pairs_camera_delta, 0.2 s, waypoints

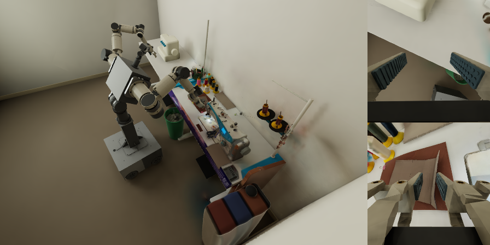R 197 -173 1722, 46 11 88, 38 87 -32, 26. L -346 -762 2019, 27 34 90, 77 49 -41, 76. Base. Head -46 47. Camera 1254, 0 -65 -76

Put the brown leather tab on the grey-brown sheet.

R: position x=-14 y=-7 z=-16 rotation rx=-1.2 ry=-4.0 rz=-5.4 grip=+8 | L: position x=+0 y=+0 z=+0 | base forward=+0 left=+0 turn_left=+0.0 | head pan=+0.1 tilt=+0.0
